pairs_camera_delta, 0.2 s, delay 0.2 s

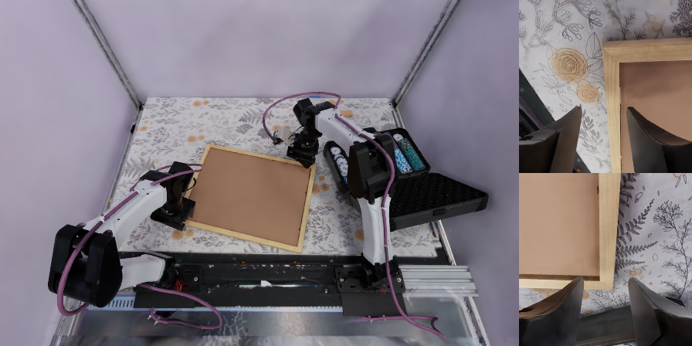R 174 -47 962, -17 48 86, 23 -83 51, 46. L -243 157 848, -22 46 86, 30 -80 51, 45. Camera 854, -2 -51 -86

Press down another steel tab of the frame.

R: position x=+0 y=-1 z=+0 rotation rx=+0.2 ry=-0.1 rz=+0.0 grip=+1 | L: position x=-3 y=-4 z=+7 rotation rx=+2.1 ry=-3.0 rz=-2.3 grip=+1
